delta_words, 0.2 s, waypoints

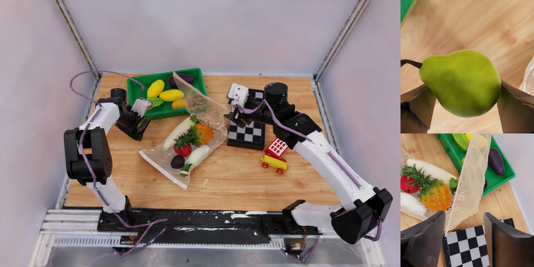R 98 644 476, -78 36 50, 35 -41 84, 46. L -273 888 524, 22 94 27, 79 -1 -61, 69. Camera 959, 0 86 51, 100 -1 0

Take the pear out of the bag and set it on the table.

R tipaway 0 close 1 L left 6 down 18 away 6 tipaway 1 ccw 4 tipleft 1 close 27
